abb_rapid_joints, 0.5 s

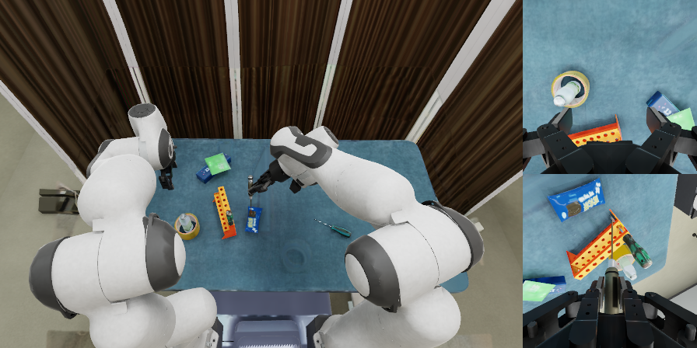R joints 32 -1 -12 -135 57 126 53, 436 45 234, -12 68 -73, -87 28 41, 16. L joints 21 -7 -11 -135 -2 128 -126, 479 335 232, 0 0 -100, 100 5 0, 85. Camera -91 20 1133, 55 0 -84, 1 -100 1
T_ROB_R: MoveAbsJ [31.7,-1.4,-12.0,-135.2,56.7,125.9,52.7], vmax, fine, tool0;
T_ROB_R: g_MoveTo 16.1;
T_ROB_L: MoveAbsJ [21.4,-6.8,-11.3,-134.7,-1.8,128.0,-126.5], vmax, fine, tool0;
T_ROB_L: g_MoveTo 85.0;

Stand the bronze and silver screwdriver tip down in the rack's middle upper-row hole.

T_ROB_R: MoveAbsJ [32.9,2.7,-10.7,-127.2,55.3,120.6,31.5], vmax, fine, tool0;
T_ROB_R: g_MoveTo 0.0;
T_ROB_L: g_MoveTo 84.7;
